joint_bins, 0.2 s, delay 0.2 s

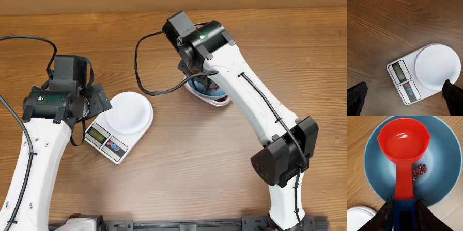R joints 33 121 123 -83 17 66, 401 -54 203, 30 -16 -94, -55 -84 -3, 21. L joints -4 79 72 -62 -12 -28, 309 261 207, 36 17 -92, 43 -90 0, 88. Camera 31 28 897, 34 0 -94, -3 -100 -1

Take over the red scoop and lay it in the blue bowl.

128 130 127 127 128 128 0 128 128 128 128 128 128 255
